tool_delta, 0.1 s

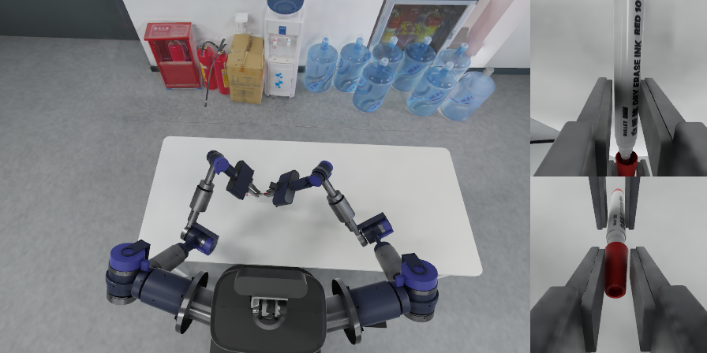R 15 1257 561, -59 79 16, 29 2 96, 13. L -41 1291 576, 57 81 -18, 31 0 95, 14. Camera 1405, 0 89 46, 100 0 0

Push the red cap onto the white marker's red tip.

R502500506499500500487 L500500500500500500486
